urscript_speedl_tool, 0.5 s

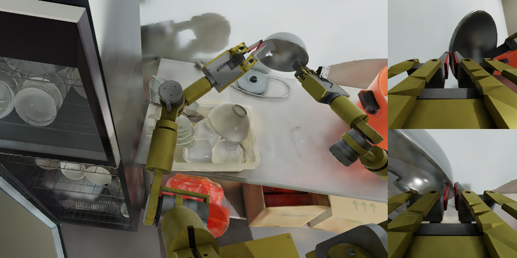R 415 596 682, -16 30 94, 96 25 9, 10. L 269 552 713, 76 -22 61, 64 37 -67, 8. Camera 939, 9 82 56, 99 -10 0

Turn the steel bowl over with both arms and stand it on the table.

speedl(in_tool([-0.079, 0.045, -0.005, -0.21, -0.90, 0.48]), a=5) # right
rq_move(255) # right
speedl(in_tool([-0.079, 0.040, 0.021, -0.29, -0.82, -0.58]), a=5) # left
rq_move(255) # left
